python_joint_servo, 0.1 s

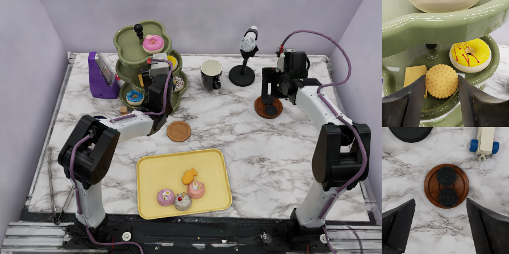R joints 3 103 80 -21 1 0, 477 -276 131, 71 4 -71, 5 -100 0, 74. L joints -30 109 65 36 -42 -5, 506 139 176, 97 21 -10, 21 -98 -1, 45. Camera -165 16 955, 51 0 -86, 1 -100 0
right.servo_j([0.060, 1.804, 1.388, -0.362, 0.014, -0.007])
right.gripper.move(0.074)
left.servo_j([-0.523, 1.902, 1.138, 0.637, -0.733, -0.088])
left.gripper.move(0.045)

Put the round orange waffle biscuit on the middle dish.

right.gripper.move(0.075)
left.servo_j([-0.519, 1.906, 1.138, 0.654, -0.717, -0.078])
left.gripper.move(0.000)
